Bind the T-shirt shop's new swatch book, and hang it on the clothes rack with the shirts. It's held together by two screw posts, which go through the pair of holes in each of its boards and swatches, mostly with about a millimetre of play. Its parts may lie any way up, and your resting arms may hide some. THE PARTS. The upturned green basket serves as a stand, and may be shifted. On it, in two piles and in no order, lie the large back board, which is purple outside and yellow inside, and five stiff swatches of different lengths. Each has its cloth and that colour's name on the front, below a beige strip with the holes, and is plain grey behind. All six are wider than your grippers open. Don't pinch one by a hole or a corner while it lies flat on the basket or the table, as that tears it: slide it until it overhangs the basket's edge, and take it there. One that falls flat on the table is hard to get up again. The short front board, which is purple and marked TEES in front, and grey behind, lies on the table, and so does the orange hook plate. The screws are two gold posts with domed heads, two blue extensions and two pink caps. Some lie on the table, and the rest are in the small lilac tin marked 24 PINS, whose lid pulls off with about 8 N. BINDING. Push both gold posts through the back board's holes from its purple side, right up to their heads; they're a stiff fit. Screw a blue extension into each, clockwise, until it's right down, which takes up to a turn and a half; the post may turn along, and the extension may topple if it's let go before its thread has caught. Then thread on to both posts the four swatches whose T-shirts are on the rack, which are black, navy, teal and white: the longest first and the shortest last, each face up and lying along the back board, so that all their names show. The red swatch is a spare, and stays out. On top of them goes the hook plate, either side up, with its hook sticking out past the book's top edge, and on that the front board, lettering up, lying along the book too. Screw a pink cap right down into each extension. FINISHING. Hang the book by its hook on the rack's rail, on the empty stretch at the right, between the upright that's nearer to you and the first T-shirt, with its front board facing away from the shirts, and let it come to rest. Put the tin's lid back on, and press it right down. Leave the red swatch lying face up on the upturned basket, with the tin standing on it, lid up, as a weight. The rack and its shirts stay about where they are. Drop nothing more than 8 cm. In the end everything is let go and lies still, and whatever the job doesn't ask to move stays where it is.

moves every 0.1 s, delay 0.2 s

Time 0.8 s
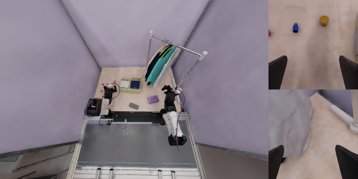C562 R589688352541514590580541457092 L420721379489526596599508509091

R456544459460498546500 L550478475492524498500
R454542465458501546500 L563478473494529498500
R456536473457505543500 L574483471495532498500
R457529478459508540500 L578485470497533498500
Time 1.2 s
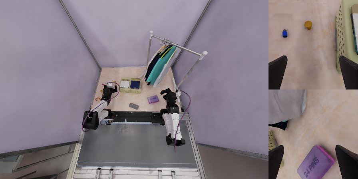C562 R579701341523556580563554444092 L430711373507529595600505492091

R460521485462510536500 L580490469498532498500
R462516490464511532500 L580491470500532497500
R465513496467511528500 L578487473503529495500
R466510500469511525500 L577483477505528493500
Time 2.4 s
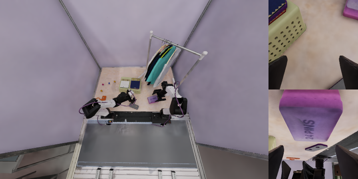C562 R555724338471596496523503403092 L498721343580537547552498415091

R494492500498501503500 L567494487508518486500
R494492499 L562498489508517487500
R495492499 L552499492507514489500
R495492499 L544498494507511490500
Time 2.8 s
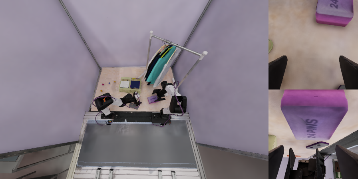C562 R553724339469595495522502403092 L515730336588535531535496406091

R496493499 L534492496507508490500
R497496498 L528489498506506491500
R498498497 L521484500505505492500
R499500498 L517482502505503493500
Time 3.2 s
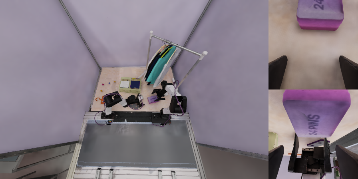C562 R552722339467594494522502402092 L525736334592533523525496403091

R500500499 L514483502504503493500
L513484502504502494500
L513484502504502494500
L512485502504502494500
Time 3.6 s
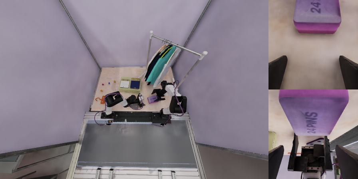C562 R552722339467594493522500402092 L526736333593531522524497403091

L511486502503502495500
L507491500502501497500
L503496500
hold
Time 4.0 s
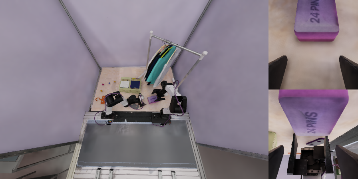C562 R552722339467594493522500402092 L529733334594526521522498403091

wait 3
R502507505503500499500 L504503502
R503513510506500499500 L509506502
R505524506505500499500 L520511503
R507535500503501499500 L526517502
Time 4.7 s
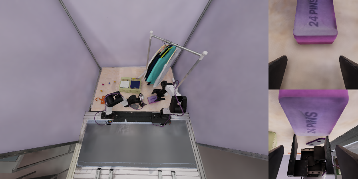C562 R552722339467594494522501402092 L530732334595525521521499402091

R506539491498501499500 L528515504
R505536489496500499500 L526511506
R504524494 L516505507500497500500
R503515497 L507503505499497501500
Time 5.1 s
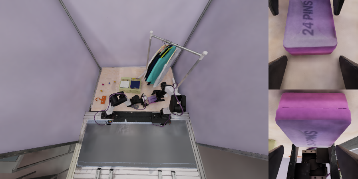C562 R553730338467594494520501402092 L539736334595525518519499402091

R503509498 L499506503498497502500
R503508496 L497508502498497503500
R503508495 L497508502498497503500
R503507494 L497508502498497502500
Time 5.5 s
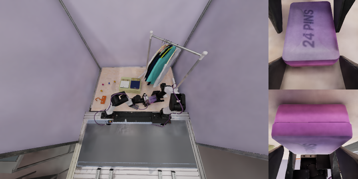C562 R553733338467594494520501402092 L542736335596523519519500402091

R503506494499499499468 L497507501498498502468
R503504497500499499468 L498506500498498502468
R502502499500500499478 L498504499499499501478
R501502499500500500481 L498504500499499501483
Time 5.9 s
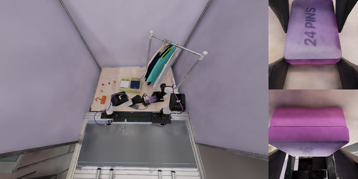C562 R553734337467594493521500402081 L542736335595524520521500402080

R501502499500500500481 L498504500499499501483
R501502499500500500481 L498504500499499501483
R501502499 L498503500
R501502499 L498503500
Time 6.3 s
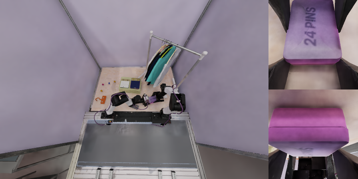C562 R553734337466594493521501402079 L542736335595524521521500402078

R501502499 L498503500
R501502499 L498503500
R501497494497500499490 L498503500
R500491489495500499490 L498503500
R500484491495500499490 L498503500
R501479493496500499490 L498503500
R500475495 L498503501
R500472497498500500490 L497503502
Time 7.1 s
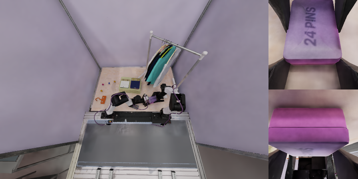C562 R553734337466594493521500402079 L542736335595524520521499402078

R498472499 L497505503
R498472501500500501490 L496507503501500504490
R497472502501500501490 L495509502501500505490
R497471503 L494510502500501505490
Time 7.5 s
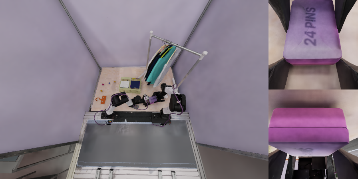C562 R554732336468594491521498402079 L544735334596521520521497402078

R497470504502501502490 L494511501500501505490
R496471504502501502490 L494511501500501505490
R495473502502501503490 L493513499499501505490
R495474501501501503490 L493514498498501506490
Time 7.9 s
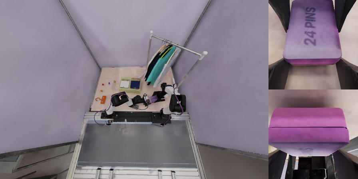C562 R555730337470595492522499402079 L544733335596519521522499402078

R495476501500501503490 L493515498498501506490
R495476501500501503490 L493515498498501506490
R494476501500501503490 L493515497498501506490
R495478501500501503490 L492517497497501507490
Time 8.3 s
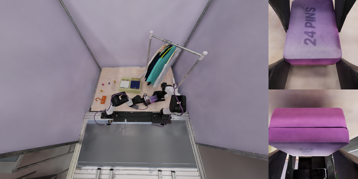C562 R555729337470595493522500402079 L544732335596518521521500402078

R494483499500501504490 L491520496496501508490
R494489498499501504490 L490525495495501509490
R494494498499501504490 L490529494494501510490
R494496498498501504490 L490530494493501511490
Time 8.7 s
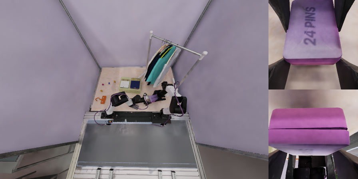C562 R555725338471596495522501402079 L545729336597514522522502402078

R494496498498501504490 L490531494493501511490
R494497498498501504490 L490531494493500511490
R494498498499501504490 L489531494493500511490
R494498498499500504490 L489531494493500511490
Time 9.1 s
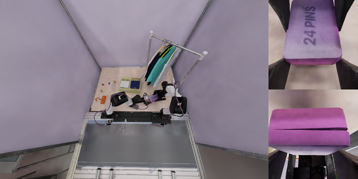C562 R555724338471596494522501402079 L545728336597513522521503402078

R494498499499500504490 L489531494493500511490
R494498499499500504490 L489531494493500511490
R494498499499500504490 L489531494493500511490
R495498499499500504490 L489532494493500511490
R495498499499500504490 L489532494493500511490
R495498499499500503490 L489531494493500511490
R495499499499500503490 L490531494493500511490
R495499499 L490531494493500511490
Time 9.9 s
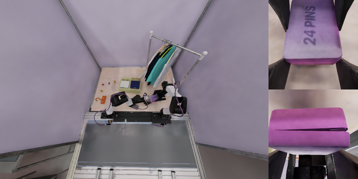C562 R555724338471595494521501402079 L545728336597514521521503402078

R495499499 L489531494493500511490
R495499499 L490531494493500511490
R495499499 L490531494493500511490
R495499499 L490531494493500510490
R496498499 L490531494493500510490
R500500500500500500490 L500500500500500500490
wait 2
L500503499
R500494495497500500490 L500505499498500500490
R500488489495500500490 L500508499496500499490
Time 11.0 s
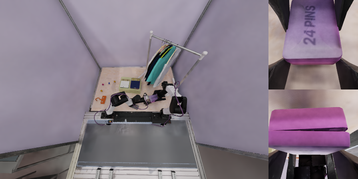C562 R555724338471595494521500402079 L545729336597514521521504402078

R510484486496490501490 L500514499495500499490
R521484482497480501490 L499522498493500501490
R545490479498466501490 L498525497493500503490
R569500477500453498490 L496530496491500506490
R586511473501444493490 L493537494491501510490
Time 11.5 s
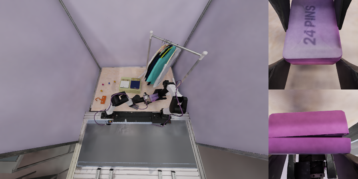C562 R556719339465593493522501403080 L547724337597505522522504403078

R599523477504444486490 L495525494493501506490
R594540483505448482490 L505487496499502494490
R588550488505452479490 L505488496499502495490
R580555487503459478490 L505488496500502495490
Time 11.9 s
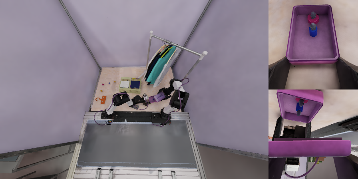C562 R570715337457589484552511415079 L543737337595519523523500403078

R576555489502463478490 L505488496500502495490
R568548489500470478490 L505488497500502495490
R561541488498475479490 L505489497500501495490
R553532488498481478490 L504489498500501496490
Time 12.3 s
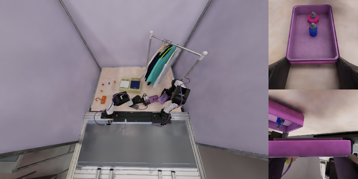C562 R581724335461589478574516435079 L543737337595519523523499403078

R548526489498484478490 L504489498501501496490
R545522489498487478490 L504490499502501496490
R543521488497489479490 L504490499502501496490
R542521488496490479490 L503490500502501497490
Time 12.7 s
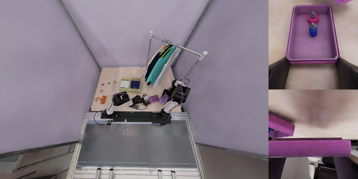C562 R585728335463590476580517443079 L543737337596519523524497403078

R541521488496490479490 L503491501502501497490
R539520488496490479490 L502492501502500498490
R534517489495491481490 L502493501
R531512490495492482490 L502494501
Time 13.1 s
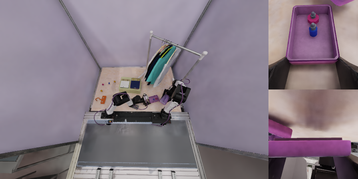C562 R587730335466591477582516445079 L544736336596518522523497403078

R527508492495494484490 L501495502
R523505491495495486490 L501496502
R518502491495496489490 L501496502
R515501491495497491490 L501496501
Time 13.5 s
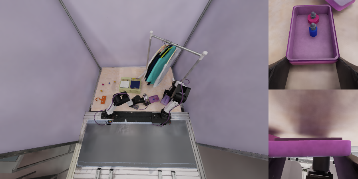C562 R591733334474593476585511448079 L544735336596517522523497403078

R511499492496498493490 L501496501
R508499494496498495490 L501496501
R505499496497499496490 L501496501
R503499497 L501496501
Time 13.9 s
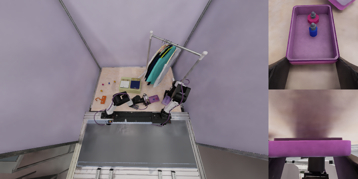C562 R594734333480594473586504450079 L544735336596517522523498403078

R501499498 L501496501
L501497500
R498499500 L501498500
R498499500
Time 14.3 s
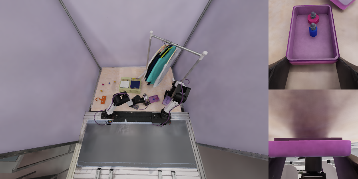C562 R596734332484594471587500451079 L544735337596516522523498403078

R498499500
R498499500
R498499500
hold
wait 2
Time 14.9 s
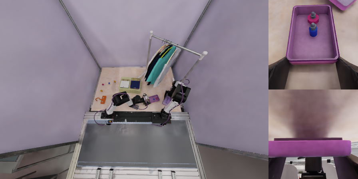C562 R596734332483594471587500451079 L544734337596516522523498403078

hold
R501505504503500500490 L499501497
R502510507506500499490 L497503494499500502490
R503510507506500498490 L497503494
R501512506505500499490 L495504491
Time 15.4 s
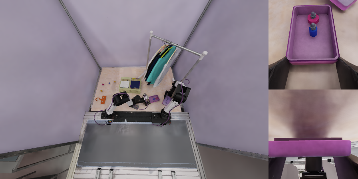C562 R596734332483594471587500450079 L544734336596516522523498403078

R500512505505500499490 L492507490499500504490
R500512503504500500490 L490511489499500505490
R499512502503500500490 L489514489498500505490
R500513503503500500490 L488516490498500506490
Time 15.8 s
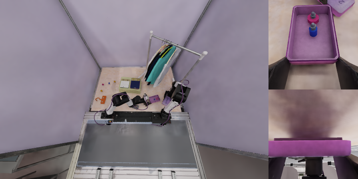C562 R595736332484595472587500450079 L545732335596515522522499403078

R500512504503500500490 L489517492498499506490
R500511505504500500490 L489518494498499505490
R501511505504500500490 L490519496498500505490
R501511505504500500514 L490518497498500505490
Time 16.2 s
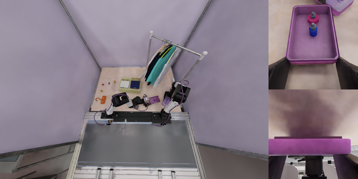C562 R595736331483594471587500450079 L544733332596516522522499403078

R501510506504500499513 L491518497498500504490
R501510506504500499512 L491518497498500504490
R501506505 L490518497498500504490
R501502504 L491518497498500504490
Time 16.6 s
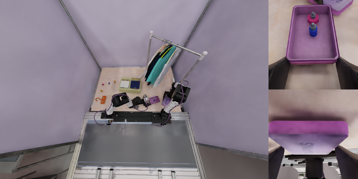C562 R595738331483595472586500450091 L544733332596516522522499403078

R501500502 L491518497498500504490
L492516498498500504490
L494513499499500503515
L496510499499500502515
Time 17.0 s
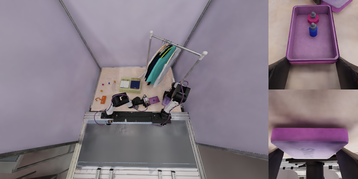C562 R595740332484595475586501450091 L543734332596518522522499403078

L498508500499500502513
L498508500
L498508499
L498507499
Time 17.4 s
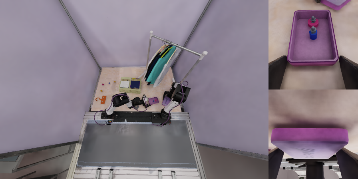C562 R595740332484595475586501450091 L543735331596518522522499403091

L498506499
L498505500
L499505499
L499504499
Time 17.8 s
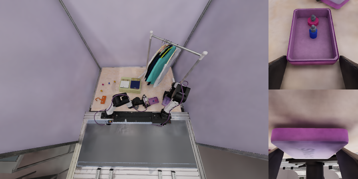C562 R595740332484595475586501450091 L542736331596518522522499403091

L499502499
hold
hold
hold
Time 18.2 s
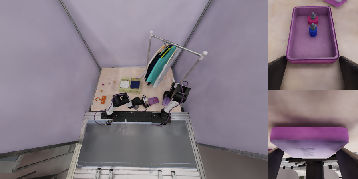C562 R595739332484595474586501450091 L542737331596519522522499403091

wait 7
R498493497498500501500 L496499498
R496485492496500502500 L492497498
R497473494498500501500 L483492495499500502500
R499463496 L477487493498500504500
R500455495506500496460 L478476495498501504460
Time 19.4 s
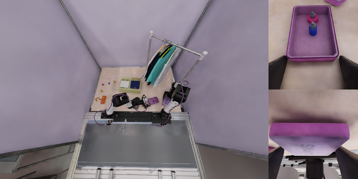C562 R594738331482594472586501450091 L541737331596520522522499402091

R500451491510500492460 L484466500498501503460
R496451484515497490471 L490458510499502500460
R494454481517495489500 L492456517500503498460
R491460480518490489500 L491462522500503498460
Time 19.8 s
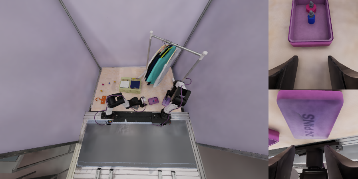C562 R595726331486597479586501450052 L533733329594528521522498402051

R488466480518486489500 L492466525501504499467
R483472485520481489500 L494465526502505499487
R480475489522478489500 L496460528503505498500
R477477494526475489500 L497456530505505497500
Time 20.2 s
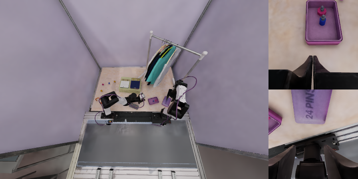C562 R592710327499600502590502456051 L528727335593532520523495403001

R476478498528474488500 L497456531505505497500
R473480502530473489500 L495460530505505498500
R472481506531474489500 L494463530505506499500
R475484509529478491500 L491466530504506501500
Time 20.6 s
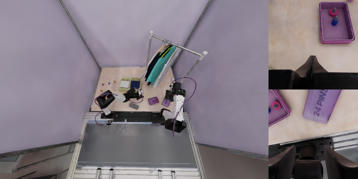C562 R584701324507595531598500480051 L524721344592535519522495403000

R478485513527483492500 L489468531503507503500
R482488516524489495500 L486464538504507504500
R484488517524493497500 L483462543504507505500
R486488518523497499500 L480461548504507505500
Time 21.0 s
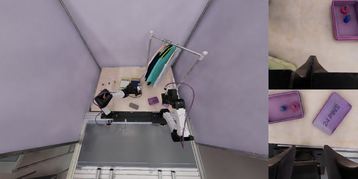C562 R574696321500583556599493511051 L519718354590541517521495402000

R486487519523499500500 L477465550503508507500
R485487520523501502500 L476474552500509508500
R485487520522503503500 L475481553498509509500
R483486520523503505500 L477486550497508507500
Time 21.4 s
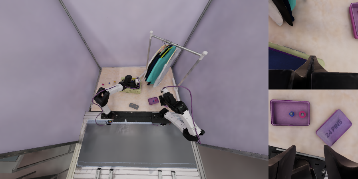C562 R568694321491573568595486527051 L512706372588545517519500402000

R481484520524503506500 L479486546498507504500
R474485518524500506500 L483489539499507501500
R468485518525499507500 L487490536499506498500
R464486517524498507500 L489496537500505497500
